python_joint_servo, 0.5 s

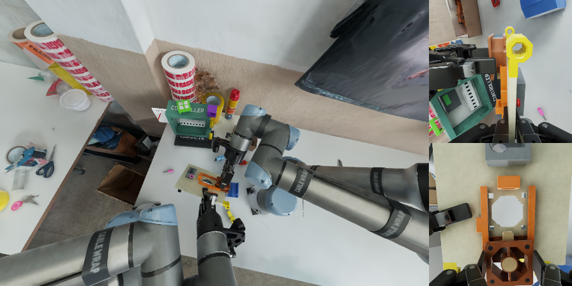R joints -40 -64 -137 -79 138 -20, 109 -75 209, -64 39 -66, 61 -26 -75, 60. L joints -176 -66 -133 -68 136 29, 81 1 245, 72 1 -69, -64 41 -66, 8. Camera 69 6 762, 37 -13 -92, -15 -99 7
right.servo_j([-0.706, -1.121, -2.395, -1.380, 2.409, -0.341])
right.gripper.move(0.060)
left.servo_j([-3.076, -1.147, -2.324, -1.181, 2.374, 0.507])
left.gripper.move(0.008)

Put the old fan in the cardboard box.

right.servo_j([-0.717, -1.072, -2.416, -1.415, 2.404, -0.302])
right.gripper.move(0.021)
left.gripper.move(0.000)
